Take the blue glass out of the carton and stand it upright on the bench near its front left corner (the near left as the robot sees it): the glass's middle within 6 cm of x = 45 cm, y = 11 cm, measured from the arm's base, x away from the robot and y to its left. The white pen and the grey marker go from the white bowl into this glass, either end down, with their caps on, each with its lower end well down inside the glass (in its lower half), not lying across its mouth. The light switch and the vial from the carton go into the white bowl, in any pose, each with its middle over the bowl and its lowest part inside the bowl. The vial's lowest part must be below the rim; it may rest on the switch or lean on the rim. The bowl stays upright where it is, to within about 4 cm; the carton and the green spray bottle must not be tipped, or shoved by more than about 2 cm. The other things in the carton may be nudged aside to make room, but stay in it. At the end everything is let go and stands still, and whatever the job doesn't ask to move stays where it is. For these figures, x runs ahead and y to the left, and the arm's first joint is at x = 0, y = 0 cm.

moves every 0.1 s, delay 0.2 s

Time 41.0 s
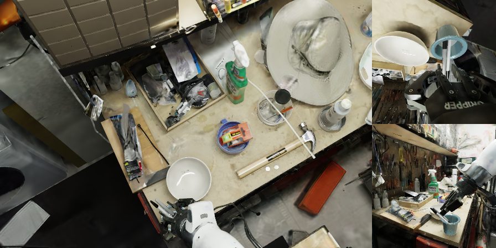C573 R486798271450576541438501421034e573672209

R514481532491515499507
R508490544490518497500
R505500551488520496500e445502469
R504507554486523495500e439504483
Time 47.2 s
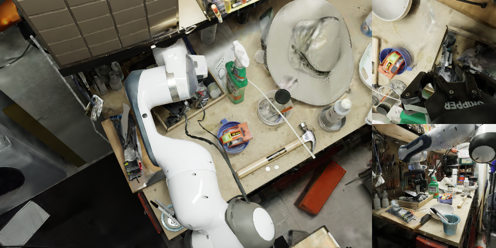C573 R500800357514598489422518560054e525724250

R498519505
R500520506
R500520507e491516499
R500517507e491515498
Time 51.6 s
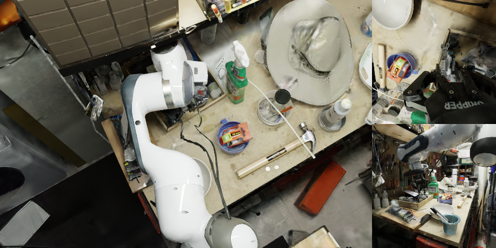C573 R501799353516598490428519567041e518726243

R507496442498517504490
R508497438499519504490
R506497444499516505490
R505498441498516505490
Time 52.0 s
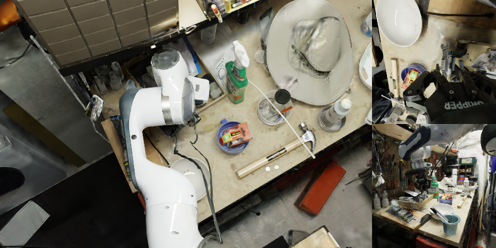C573 R502797339515598488438519576041e512719230

R506499438498516505490
R507501435498518504490e497474445
R506502443498515504490e499478453
R506503441498516504490
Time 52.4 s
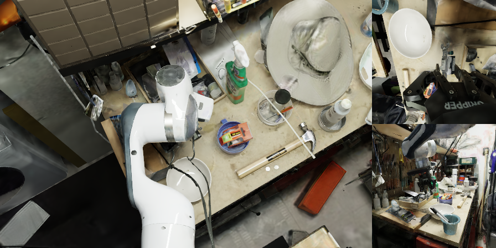C573 R503796329513598487447518583041e509714219

R508505439498517504490
R509506435497518504490
R508506445497514504490
R507515451497512503490
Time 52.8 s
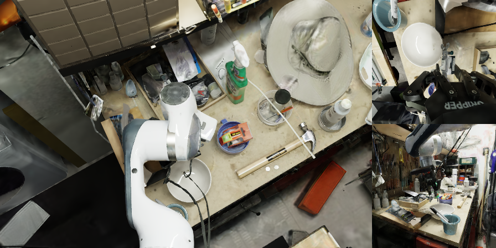C573 R504795315510599487460516590041e508711206

R507524456497511503490
R507523464496509503490
R508526471496507503490
R506528477497505502490
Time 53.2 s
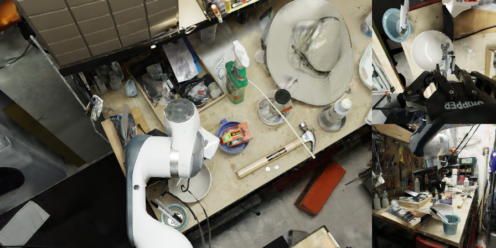C573 R505798306508599486468515594041e507709197

R505529480497504502490
R505526481497504501490
R505523482497503501490
R506521483497503501490
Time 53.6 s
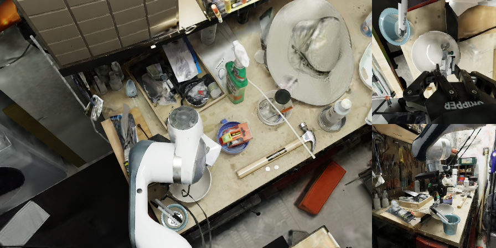C573 R505803303506599486470515594041e507710196

R506520484497503501490
R507520485497503500490
R507520486497503500490
R508520486497503500490
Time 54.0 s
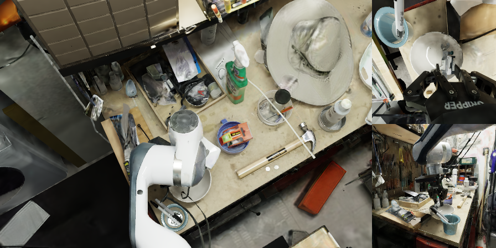C573 R504807303505599486471515594041e507710196

R508519486497502500490
R508515486497502500490
R507512486497502500490
R507510486497502500490
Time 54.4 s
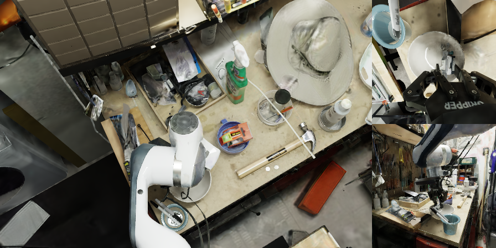C573 R505810303506599486471515595041e506711196

R507510486497502501490
R507510486497502501490
R506508487497502500490
R503505490
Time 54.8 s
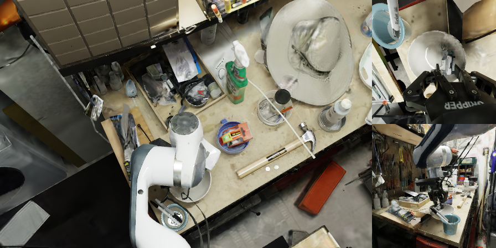C573 R505811302506599485472516595041e506711196

R500501493
R498499495
R497498496
R498498497
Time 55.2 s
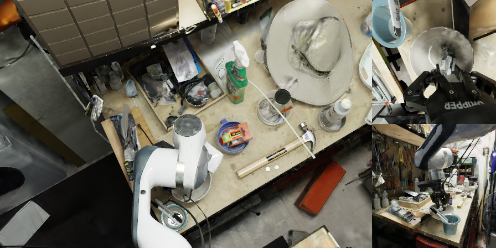C573 R507813300506598483473518595041e506712196

R498498498
R499497499
R500497500
R500497500
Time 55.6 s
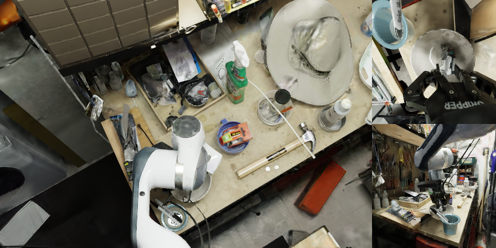C573 R506813299506598483473518595041e506712195

R500498500
hold
hold
hold
hold
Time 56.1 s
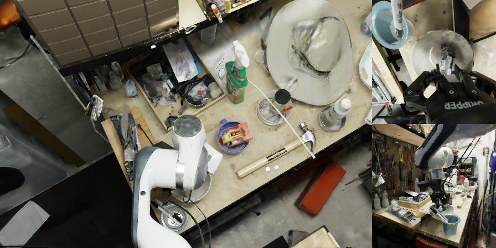C573 R506812299505598483473518595041e506711196

hold
R501500499500500500514
R501500499500500500512
R501500499500500500512
R500500500500499500506
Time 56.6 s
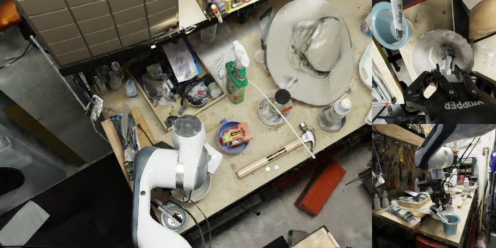C573 R506812299505598483473518595041e506711196

hold
hold
hold
hold
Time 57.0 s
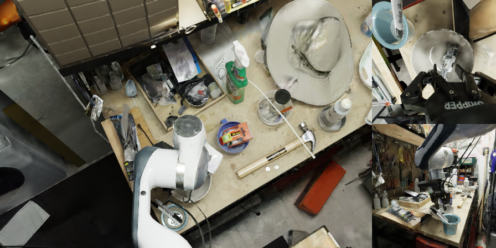C573 R506812299505598483473518595053e506711195

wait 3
R501487500
R501473500
R503456508501499499500
R503445517501498498500
R505459530503497497500
R508477540503496496500
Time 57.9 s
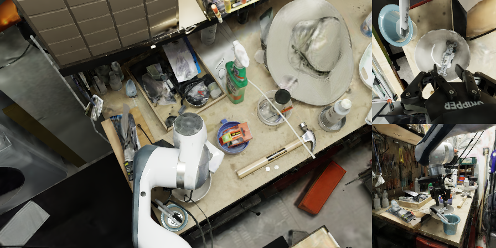C573 R507807300505599484473517595053e507710194

R511494547504495495500
R511502539502496495500
R511506543503495494467
R512507548505494493467
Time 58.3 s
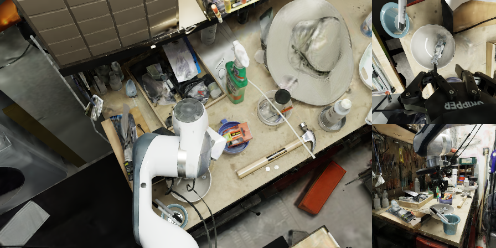C573 R509796309507599488470514595053e509707199

R513508555506493492471
R511508545505494492481
R512509547505494492491
R512509550506494491500
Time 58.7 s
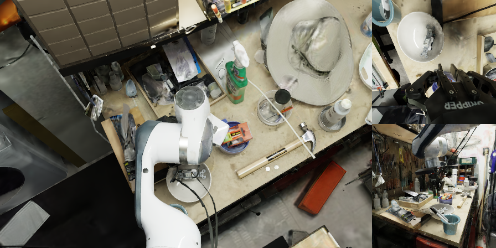C573 R512797319510599492467511594024e508709206

R513509556507493491500
R511509546505494492500
R513509547505494492500
R513509550506494492500
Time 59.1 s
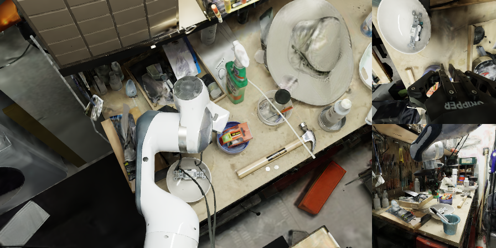C573 R514798331514599497464508593020e508713214

R514509556507493491500
R511508546505494492500
R512509548505494492500
R512509551505494492500
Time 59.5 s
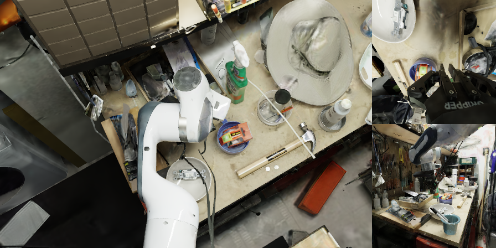C573 R517799342519598502460505592020e508718221

R513510556506493492500
R511509546505494493500
R511510546505494493500
R509509544504494493500
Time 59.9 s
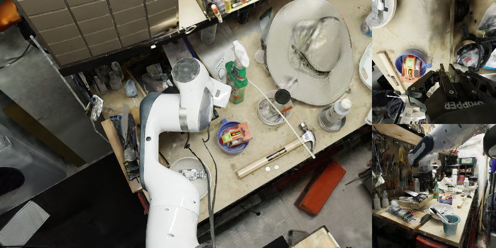C573 R520800353523597508457503590020e509722228

R508508543504494493500
R508508540504495494500
R507508536504495494500
R505508528503496495500
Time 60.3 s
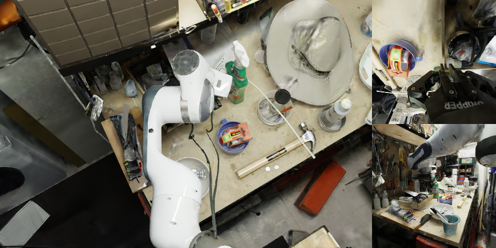C573 R523800362526596512454502589020e511726234

R504507525503496496500
R503507523502497496500
R503507523502497496500
R504507523502497496500
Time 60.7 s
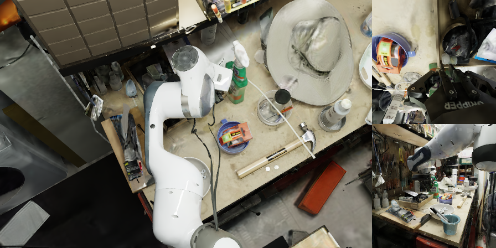C573 R524801368528595514452501588020e512729238

R504507522502497497500
R504507522502497497500
R504506520502497497500
R503506518502497497500
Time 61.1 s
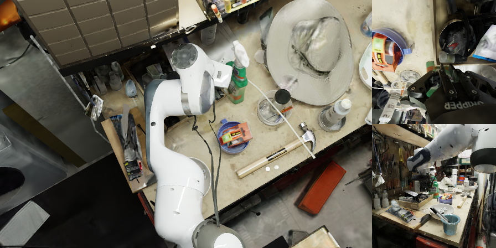C573 R525801371529594515451501587020e513731240

R502506515502497497500
R501506513502498498500
R501506512502498498500
R501506512501498498500
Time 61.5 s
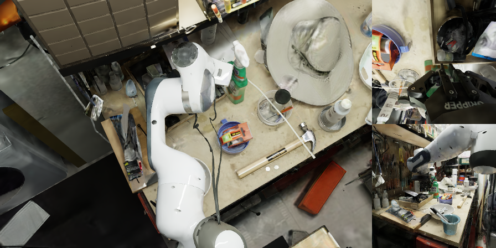C573 R525801372530594516450501587020e514732242

R502505510
R502504508
R501502505
hold
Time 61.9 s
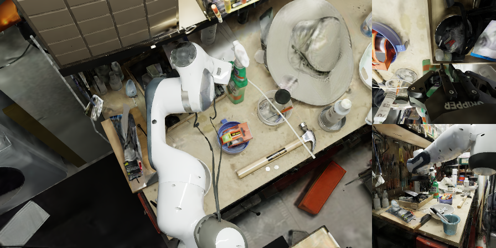C573 R526803375531594517449501586020e515733243

R499498499
R499498498
R499498498
R500499498
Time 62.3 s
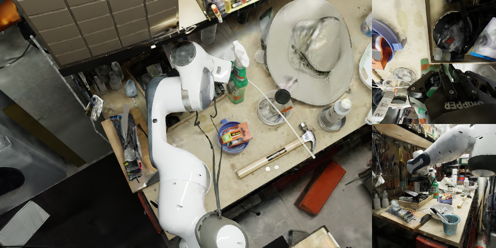C573 R526803376531593518448501586020e515734244

R500499498
R500499498
R500499498
R500499498
R500499498
R500499498
R500499498
R500499498
R500499498
R500499498
R500499497
R500500497
R500500497
R500501498
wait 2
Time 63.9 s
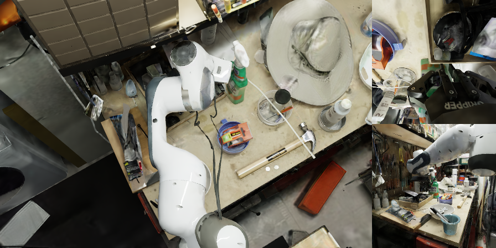C573 R526803376531593518449501586020e515733244

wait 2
R502507502
R503514504500499500500
R503518504
R502520506
R502519508
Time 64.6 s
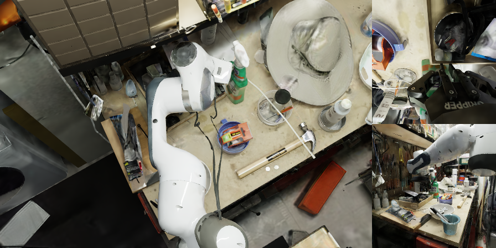C573 R526804375531594517449501586020e515733244

R502519509
R501519509
R499518508
R495515506
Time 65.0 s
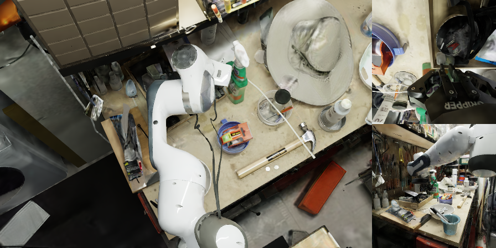C573 R526808374531594516449502586020e515734244

R491514504
R487514501502499501500
R483514499
R480515496501499503500
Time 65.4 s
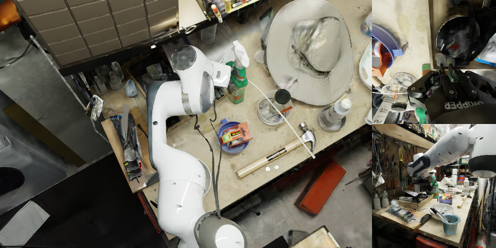C573 R526809374531594516449502586019e515735243

R479516495500499504500
R480516494499500504500
R482514495499500505500
R485513496499500505500
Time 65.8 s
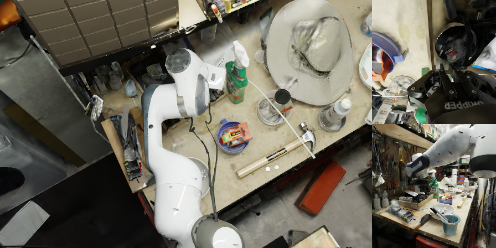C573 R522810372530594516448502585019e513735242

R489511497499500504500
R490508498499500504500
R489507497499501505500
R487507496499501505500
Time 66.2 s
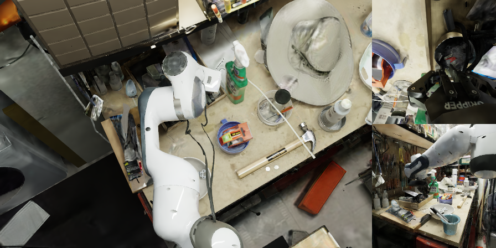C573 R518812370529595515448502585019e513735241

R485507495499501506500
R487507495499500505500
R490507496499500505500
R492507497499500504500
